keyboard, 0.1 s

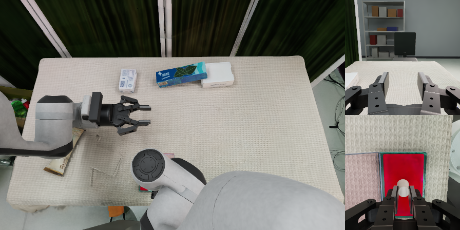R -45 799 82, 0 100 2, -3 2 -100, 14. L -84 696 276, 100 -1 0, 0 -1 -100, 40. Camera 859, 1 93 37, 100 -1 0

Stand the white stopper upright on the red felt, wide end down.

R> x10
